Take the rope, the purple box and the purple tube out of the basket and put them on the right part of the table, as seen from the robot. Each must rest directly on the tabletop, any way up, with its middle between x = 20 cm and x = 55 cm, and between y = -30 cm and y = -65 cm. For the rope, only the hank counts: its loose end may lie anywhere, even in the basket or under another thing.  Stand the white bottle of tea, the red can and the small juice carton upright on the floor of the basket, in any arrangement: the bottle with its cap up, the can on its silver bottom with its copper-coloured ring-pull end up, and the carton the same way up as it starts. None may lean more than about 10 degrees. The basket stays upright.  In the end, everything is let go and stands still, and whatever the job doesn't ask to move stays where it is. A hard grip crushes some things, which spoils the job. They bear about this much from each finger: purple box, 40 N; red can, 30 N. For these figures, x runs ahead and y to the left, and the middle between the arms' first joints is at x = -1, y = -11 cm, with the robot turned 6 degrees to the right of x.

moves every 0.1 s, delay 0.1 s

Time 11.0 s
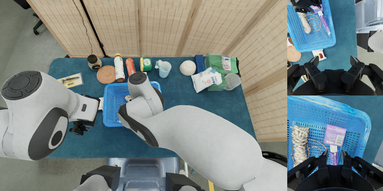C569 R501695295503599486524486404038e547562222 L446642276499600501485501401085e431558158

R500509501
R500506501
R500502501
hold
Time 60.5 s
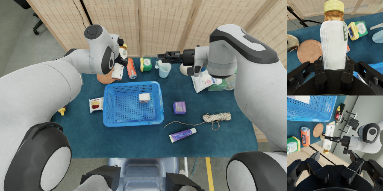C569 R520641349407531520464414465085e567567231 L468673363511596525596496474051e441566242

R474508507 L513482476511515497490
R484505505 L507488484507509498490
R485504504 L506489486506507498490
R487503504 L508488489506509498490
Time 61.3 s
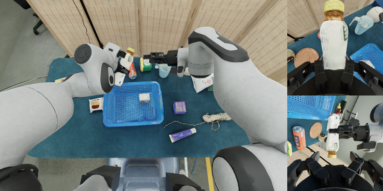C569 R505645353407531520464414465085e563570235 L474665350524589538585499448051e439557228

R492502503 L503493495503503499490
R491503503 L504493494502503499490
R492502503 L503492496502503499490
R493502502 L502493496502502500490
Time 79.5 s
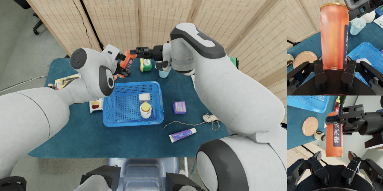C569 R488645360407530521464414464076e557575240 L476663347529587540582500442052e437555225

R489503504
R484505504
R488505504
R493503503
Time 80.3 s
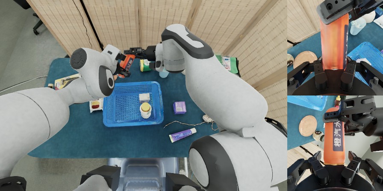C569 R481647362407530521464414464076e554578242 L476663347529587540582500442052e437555225

R493502503
R496502502
R498502501
hold
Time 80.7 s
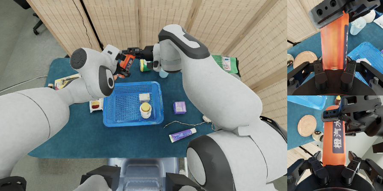C569 R479648362407530521464414464076e553579243 L476663347529587540582500442052e437555225

hold
hold
R500501502500499500476
R500502502500499499476
R500502501499499499479
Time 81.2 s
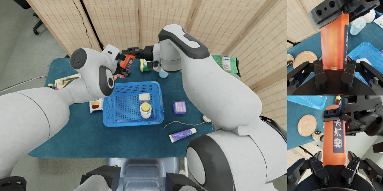C569 R479648363407530521464414464068e553580243 L476663347529587540582500442052e437555225

R500501500499500499489
hold
hold
hold
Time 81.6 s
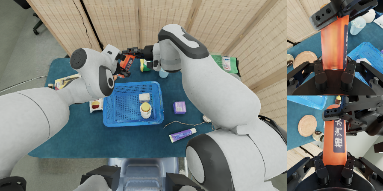C569 R479648363407530520464414465052e553580244 L476663347529587540582500442052e437555225

hold
L501500500500500500522
L500499500500500500522
L497488495500500500520
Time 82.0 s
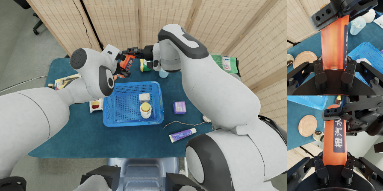C569 R479649363407531520464414465052e553580244 L476663347529587540582500442058e437555224

L493477489500500500512
R500500497502497500500 L487470484
R501500495505495500500 L484471484
R502500495505494500500 L484477488
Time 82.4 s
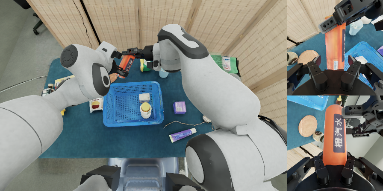C569 R479649362407531519464415462052e553580244 L472653343529587541582500443074e440552215

R502500493508491500500 L479481491
R501500490511488499500 L474483493
R502500489512487499500 L468488496
R503501488513486499500 L468491498
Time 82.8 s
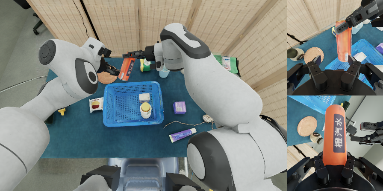C569 R479649359405530509469421446052e555581245 L463645340529587541582500443074e442551206

R502500488513486499500 L469493499
R502501488513486499500 L468492500
R501501487513486498500 L470492499
R501501487512487498500 L472493499
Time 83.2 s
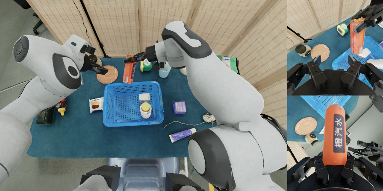C569 R480649353405532496481435427052e556583246 L449641340529587541582500443074e441550204

R500501486513487499500 L486497500
R499502485513487499500 L497499500
R498504483514487499500 L504501500
R496503482514487499500
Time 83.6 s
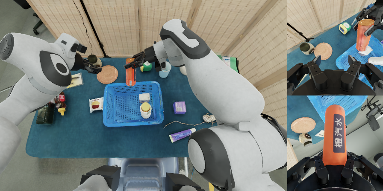C569 R480650347408537485495451413052e556583246 L444640340529587540582500442074e440550204

R493504477514488499500
R491505475515489499500
R487508472515492500500
R485509473514493501500
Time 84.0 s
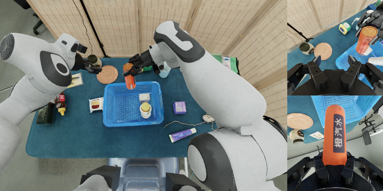C569 R477652338412542477510471405052e554579243 L444640340529587540582500442074e440550204

R484511472513495501500
R483510474512496501500
R484514475511497501500
R485518476510497502500
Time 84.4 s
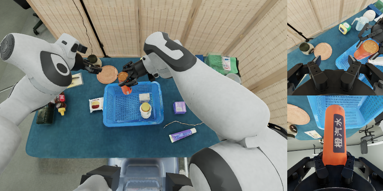C569 R470656327414546478519489402052e552573237 L444640340529587540582500442074e440550204

R489526483507498502500
R492530488505499501500
R495532496503500501500
R497532499
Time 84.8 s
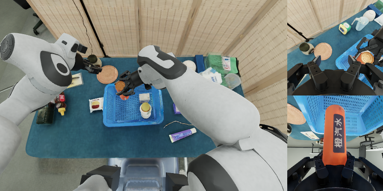C569 R466667320414548480522498402052e550573236 L444640340529587540582500442074e440550204

R499519501
R499515501
R499514501
R499520500
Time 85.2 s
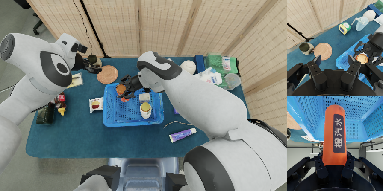C569 R466676319414547480522498402052e550576240 L444640340529587540582500442074e440550204

R498515501
R498508502
R498506502
R498510500
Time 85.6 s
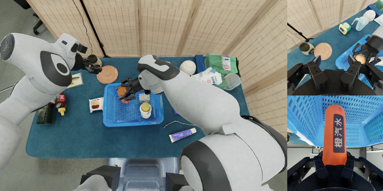C569 R466682319414547480522498402052e550579242 L444640340529587540582500442074e440550204

R498509501
R498506501
R499506502
R499507501
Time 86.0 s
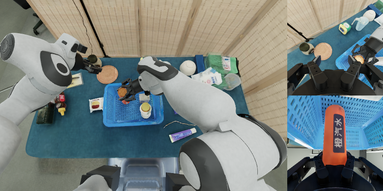C569 R466685319414547480522498402052e549581244 L444640340529587540582500442074e440550204

R498505501
R499503501501500500522
R499502501501500500522
R499502501501500500519
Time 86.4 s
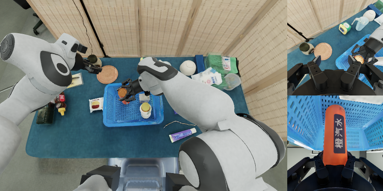C569 R465686319414547480522499402060e549581244 L444640340529587540582500442074e440550204

R499501500500500501510
hold
hold
hold
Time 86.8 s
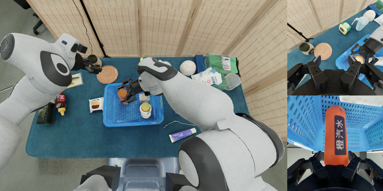C569 R465687320414547481521499402074e549582244 L444640340529587540582500442074e440550204

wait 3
R510494502
R521488504
R530477506
R530471504
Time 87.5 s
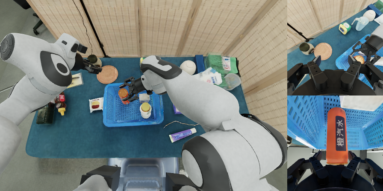C569 R470684321413546481521499402074e551580243 L444640340529587540582500442074e440550204

R517458502
R507449499
R501444498
R502446497
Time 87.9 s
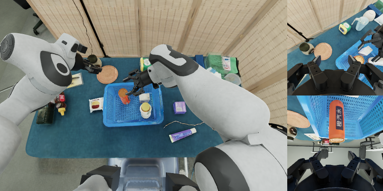C569 R476665323413546481521500402074e555572236 L444640340529587540582500442074e440550204

R502458498
R502467499
R501485499
R501497499
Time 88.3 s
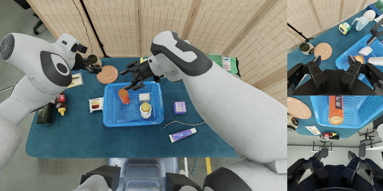C569 R477648323413546481521500402074e555566229 L444640340529587540582500442074e440550204

R501503499
hold
hold
hold
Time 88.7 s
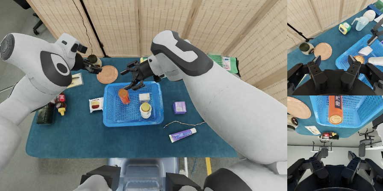C569 R477648322414546481521499402074e555566229 L444640340529587540582500442074e440550204

hold
hold
hold
hold
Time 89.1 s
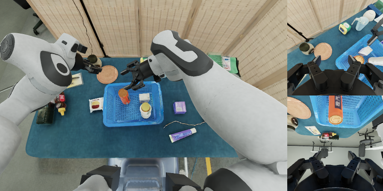C569 R477648322414547481522499402074e555566229 L444640340529587540582500442074e440550204

hold
hold
hold
hold
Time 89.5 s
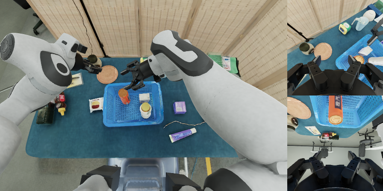C569 R477648322414547481521499402074e555566229 L444640340529587540582500442074e440550204

hold
hold
hold
hold
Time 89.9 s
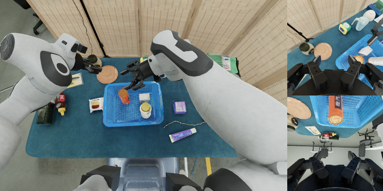C569 R477648322414547481521499402074e555566229 L444640340529587540582500442074e440550204

done
